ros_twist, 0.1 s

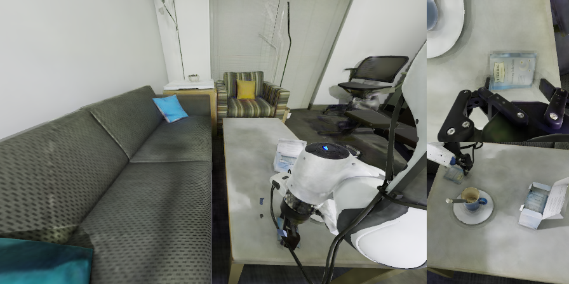R 445 202 11, -1 0 -100, -85 52 1, 88. Camera 266 471 521, 83 -13 -54, -17 -99 -2

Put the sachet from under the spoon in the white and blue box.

twist: {linear: {x: -0.001, y: 0.002, z: 0.004}, angular: {x: 0.00, y: 0.00, z: 0.00}}
gripper: {position: 0.087}
